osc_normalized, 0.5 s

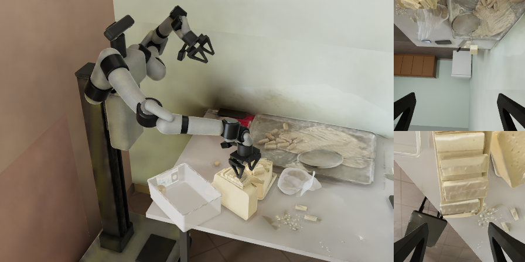R 556 -126 211, 7 -4 -100, 45 89 0, 65. L 274 254 478, 78 -1 -63, -1 100 -3, 89. Camera 849 -1448 1317, -29 77 -56, 94 35 0

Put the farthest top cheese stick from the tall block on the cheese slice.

[0.005, -0.002, -0.039, 0.000, 0.000, 0.000, -0.46, 0.000, 0.000, 0.000, 0.000, 0.000, 0.000, -0.98]
